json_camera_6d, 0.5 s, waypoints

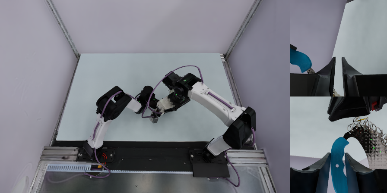R 194 16 866, 4 32 95, -53 -79 30, 27. L 171 72 938, 88 43 -21, -18 71 68, 10. Camera 939, -2 -51 -86
{"right": {"position": [0.194, 0.016, 0.866], "rotation": [-0.844, 0.518, -0.138, -0.534, -0.792, 0.296], "gripper": 0.027}, "left": {"position": [0.171, 0.072, 0.938], "rotation": [-0.439, 0.559, -0.703, -0.181, 0.711, 0.679], "gripper": 0.010}}

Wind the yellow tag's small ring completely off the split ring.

{"right": {"position": [0.221, 0.034, 0.859], "rotation": [-0.838, 0.540, -0.080, -0.520, -0.745, 0.417], "gripper": 0.000}, "left": {"position": [0.171, 0.064, 0.935], "rotation": [-0.443, 0.584, -0.680, -0.155, 0.697, 0.700], "gripper": 0.009}}
